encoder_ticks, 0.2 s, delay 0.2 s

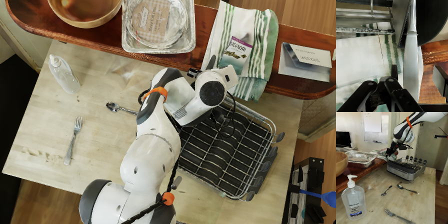R joints 4 32 -15 -101 39 157 -28, 761 -116 200, 49 6 -87, 15 98 16, 46. Camera 221 -96 1518, 28 6 -96, 22 -98 0
2097,2414,1882,901,2490,3838,1727,46

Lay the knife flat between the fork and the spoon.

2090,2456,1888,944,2497,3849,1733,46
